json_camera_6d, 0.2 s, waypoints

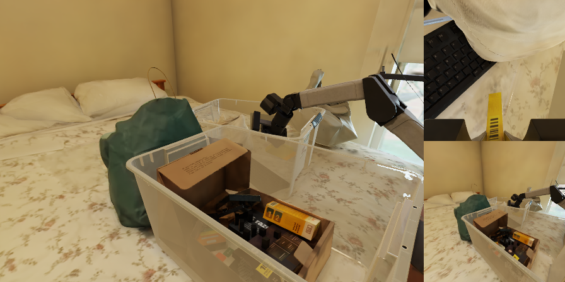R 283 13 975, -14 56 82, 17 -80 57, 21. Camera 449, 0 -91 -42
{"arm": {"position": [0.283, 0.013, 0.975], "rotation": [-0.976, -0.216, -0.019, 0.166, -0.801, 0.575], "gripper": 0.021}}

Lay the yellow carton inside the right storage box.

{"arm": {"position": [0.283, 0.030, 0.981], "rotation": [-0.977, -0.214, -0.019, 0.160, -0.785, 0.598], "gripper": 0.016}}
